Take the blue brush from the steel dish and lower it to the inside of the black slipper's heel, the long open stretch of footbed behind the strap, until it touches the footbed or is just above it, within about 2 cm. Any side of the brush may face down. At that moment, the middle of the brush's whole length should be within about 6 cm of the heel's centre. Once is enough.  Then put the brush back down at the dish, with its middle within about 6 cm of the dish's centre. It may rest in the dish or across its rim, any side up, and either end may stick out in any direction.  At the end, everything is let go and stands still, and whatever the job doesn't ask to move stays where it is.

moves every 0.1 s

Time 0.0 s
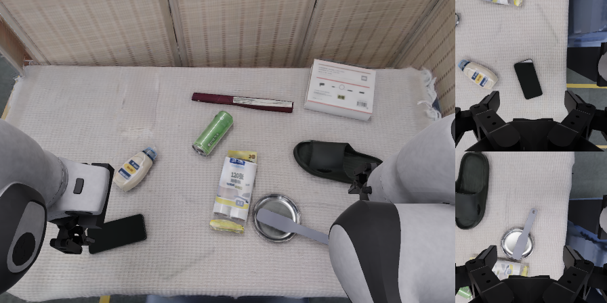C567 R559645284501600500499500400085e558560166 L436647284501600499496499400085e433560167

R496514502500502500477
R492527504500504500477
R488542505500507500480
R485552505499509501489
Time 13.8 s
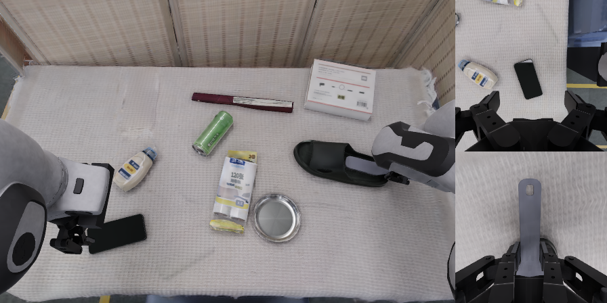C567 R614711329500600500474500404025e577571250 L436647284501600499496499400085e433560167

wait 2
R500485499
R500470499
R493449496
R486431490
R473437480
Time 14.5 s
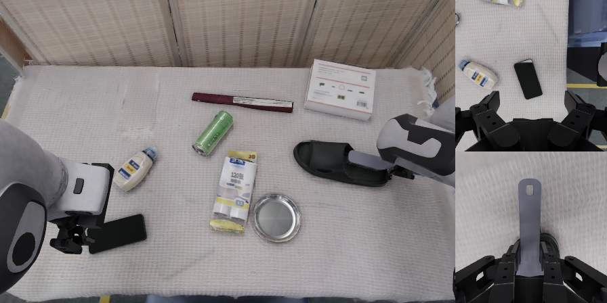C567 R613702331500600501474501403025e575568246 L436647284501600499496499400085e433560167

R461450472
R452467463
R459481464
R460487463497501499490
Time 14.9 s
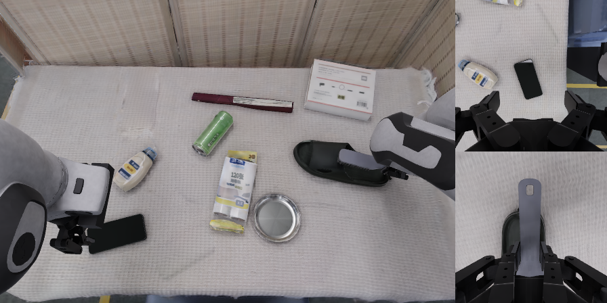C567 R602694327498600501475501403025e570561237 L436647284501600499496499400085e433560167

R461488463
R458489462
R466488468
R464488468500501497490
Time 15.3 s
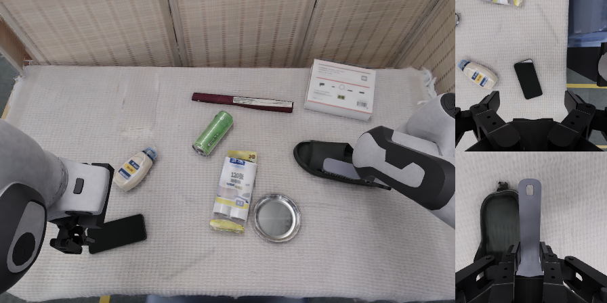C567 R591694320497600500475499403025e567559232 L436647284501600499496499400085e433560167

R464488467500501497490
R460489465500501497490
R467489469500501497490
R466489468500501496490
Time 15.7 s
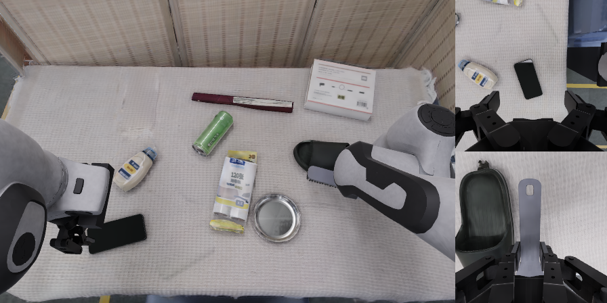C567 R580694315497600499475498403025e563556227 L436647284501600499496499400085e433560167

R465490467501501496490
R461491465501501497490
R468491469501501497490
R467495469501501497490
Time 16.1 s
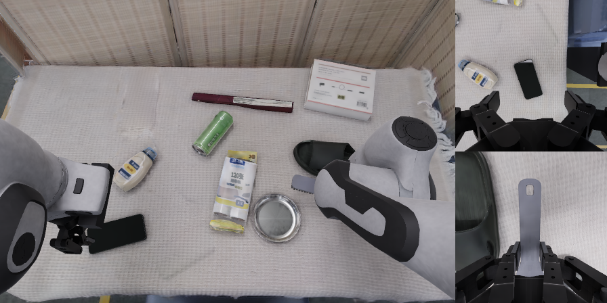C567 R569694309498600499475499403025e561555222 L436647284501600499496499400085e433560167

R467499469501501497490
R463504467
R470503471
R471509472
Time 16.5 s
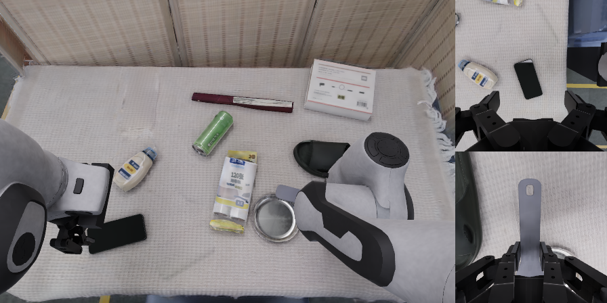C567 R559697303498600499475499403025e558554219 L436647284501600499496499400085e433560167

R473514474
R473518474
R479515478
R484518483
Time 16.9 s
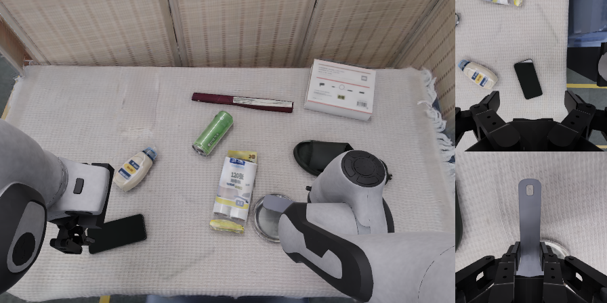C567 R551702298498600500475500403025e557554221 L436647284501600499496499400085e433560167

R489519487
R492519489
R493518490
R494515490
